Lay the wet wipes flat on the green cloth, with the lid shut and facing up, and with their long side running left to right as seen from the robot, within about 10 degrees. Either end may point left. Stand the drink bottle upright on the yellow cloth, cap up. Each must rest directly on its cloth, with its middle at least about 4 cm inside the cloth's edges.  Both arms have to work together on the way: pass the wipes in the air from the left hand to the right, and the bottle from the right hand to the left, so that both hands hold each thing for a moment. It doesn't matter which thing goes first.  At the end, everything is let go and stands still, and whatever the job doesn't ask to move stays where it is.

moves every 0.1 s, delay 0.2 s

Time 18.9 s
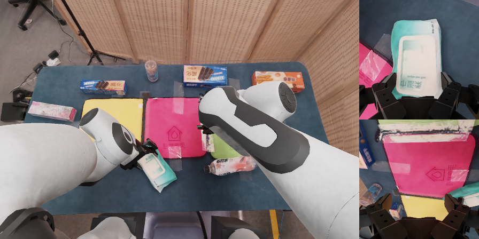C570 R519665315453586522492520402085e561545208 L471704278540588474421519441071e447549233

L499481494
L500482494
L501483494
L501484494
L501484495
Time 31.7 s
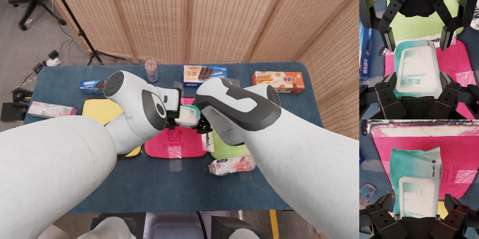C570 R514676318447583518494517402085e555548221 L502675319547587511492517402070e448547227

hold
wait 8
R498502499501500501500
R497504499
R494510499501500502500
R492516500501499503500
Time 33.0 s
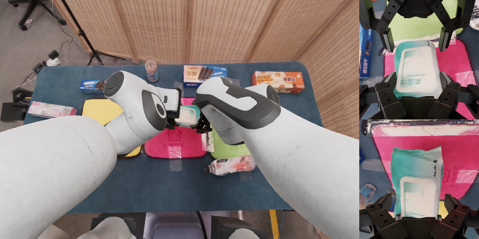C570 R514676319446582519493518402085e555549222 L502675319547588511492517402070e448547227

R491520502
R491521504
R492518506
R493514507
R496509507
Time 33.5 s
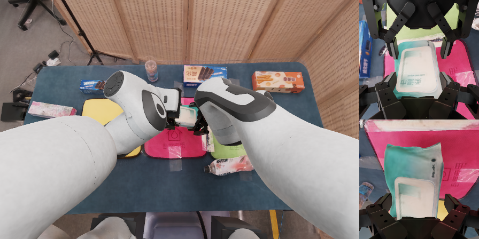C570 R511680318443580519493519402085e554550225 L502675319547588511492517402070e448547227

R498506506
R499504505
R500504504
R500504503
R500504502
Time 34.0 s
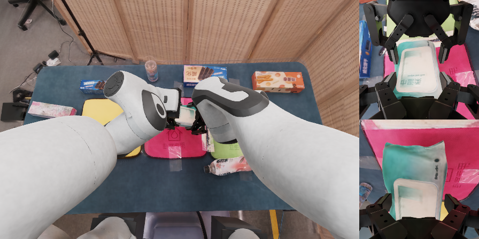C570 R509682319443580519493518402085e552551227 L502675319547588511492517402070e448547227

R500504502
R500503502
R500503501
R500502501
hold
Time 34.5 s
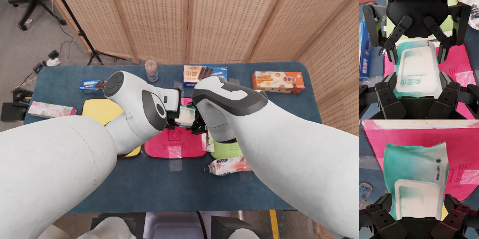C570 R509683320443580519494519402085e552551228 L502675319547588511492517402070e448547227

hold
hold
R501501500500501499460
R500501500500501499460
R500501500500501499460
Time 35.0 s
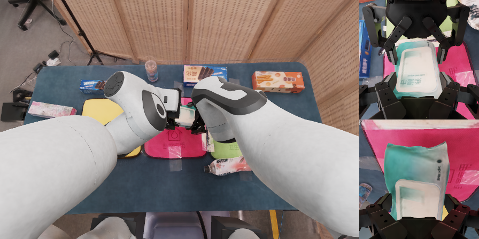C570 R509683320443580519494519402083e552551228 L502675319547588511492517402070e448547227

R501502499500500499460 L502499499
R502502499500500500460 L504498499
R502502499500500500460 L504498499
R502502499500500500460 L504498499
R502502499 L504498498
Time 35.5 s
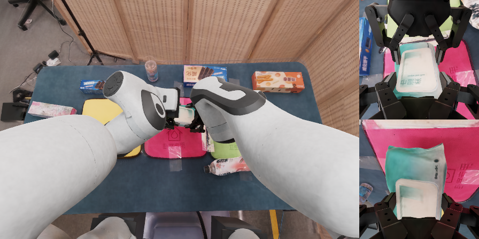C570 R509683320444580520493519402070e552551228 L501676319547588511494516402070e449548227

R502502499 L504498498
R502502499 L504498498
R502502499 L504498498
R502502499 L504498498
R502502499 L504498498501502500515
R502502498 L504498498501502500515
R503502498 L504497498501501500515
R503501498 L502498499501500500510
